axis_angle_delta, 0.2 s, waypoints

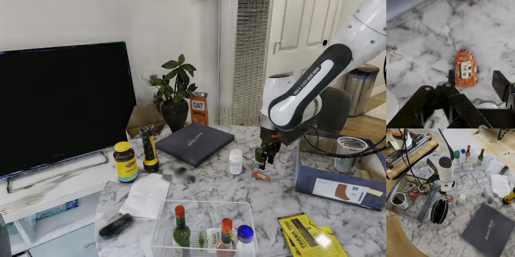R 602 -95 75, 0 0 -100, 9 100 0, 53. Camera 280 603 606, 64 -62 -45, -71 -71 -3

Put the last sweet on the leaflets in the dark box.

position: -0.3 0.0 -3.6; rotation: -0.01 -0.02 1.00 1.4; gripper: 5.2
